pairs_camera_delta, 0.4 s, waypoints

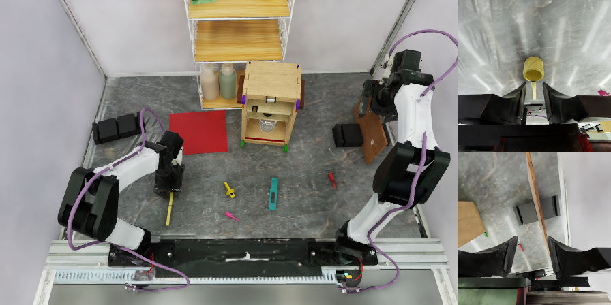R 452 -117 946, 14 4 99, 97 19 -14, 70. L -191 139 1003, 3 42 91, 100 5 -5, 36. Camera 955, -3 -50 -87

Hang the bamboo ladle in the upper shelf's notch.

R: grip=+1 | L: position x=-2 y=+9 z=+1 rotation rx=-1.1 ry=-0.3 rz=-0.3 grip=+1
